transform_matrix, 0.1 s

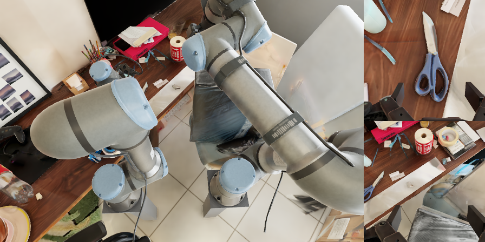R 459 -139 426, 46 10 -88, 22 -97 1, 88. L 457 206 86, 31 -15 -94, -44 -90 0, 84. Camera -191 -34 971, 49 -1 -87, -4 -100 -1
right matrix: 0.861 0.223 0.458 0.459 0.200 -0.975 0.098 -0.139 0.468 0.007 -0.884 0.426; gripper: 0.088
left matrix: 0.842 -0.443 0.308 0.457 -0.417 -0.897 -0.148 0.206 0.342 -0.003 -0.940 0.086; gripper: 0.084

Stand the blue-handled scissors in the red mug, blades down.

right matrix: 0.861 0.223 0.458 0.459 0.200 -0.975 0.098 -0.139 0.468 0.007 -0.883 0.426
left matrix: 0.841 -0.442 0.311 0.457 -0.417 -0.897 -0.148 0.206 0.344 -0.005 -0.939 0.079
